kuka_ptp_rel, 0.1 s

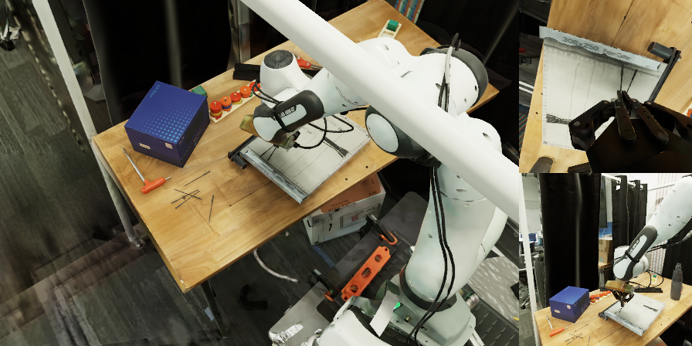R joints 5 17 -8 -129 0 146 68, 544 -38 90, 0 -2 -100, 95 31 0, 1. Camera -41 552 1234, 40 -36 -84, -67 -74 -1

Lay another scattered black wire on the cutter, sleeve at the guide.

PTP_REL {A1 -0.13, A2 0.74, A3 -0.14, A4 0.08, A5 0.51, A6 0.60, A7 0.67}
GRIP(0.3)
